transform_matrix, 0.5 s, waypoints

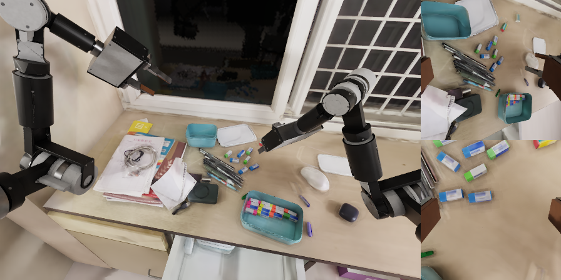R 608 -206 143, 43 19 -88, 40 -92 0, 74. L 667 151 340, 26 -66 -70, -22 -75 63, 74. Base. Camera 134 2 629, 72 0 -69, 0 -100 0
right matrix: 0.810 0.401 0.427 0.608 0.354 -0.916 0.188 -0.206 0.467 -0.001 -0.884 0.143; gripper: 0.074
left matrix: 0.941 -0.219 0.256 0.667 0.007 -0.747 -0.665 0.151 0.337 0.628 -0.702 0.340; gripper: 0.074
base: 0.000 0.000 0.000

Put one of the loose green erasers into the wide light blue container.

right matrix: 0.811 0.400 0.427 0.608 0.354 -0.916 0.188 -0.206 0.467 -0.001 -0.884 0.143
left matrix: 0.941 -0.219 0.257 0.667 0.007 -0.748 -0.664 0.151 0.337 0.627 -0.703 0.341
base: 0.019 0.002 0.020
